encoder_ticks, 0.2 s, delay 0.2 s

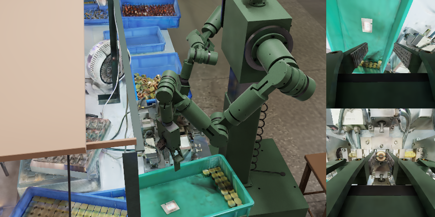R joints 150 -131 18 52 36 -101 -99, 352 72 127, 21 0 -98, 1 -100 0, 27. L joints -124 -97 102 -104 -7 143 -43, 410 389 176, -9 -4 -99, 41 -91 0, 65. Camera 616 1510 1346, -12 -77 -62, -99 15 0
3754,560,2248,2637,2457,902,926,27,632,941,3205,870,1964,3675,1553,65

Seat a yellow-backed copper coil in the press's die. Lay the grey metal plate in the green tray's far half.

3758,564,2241,2638,2464,906,928,23,632,941,3205,870,1964,3675,1553,66
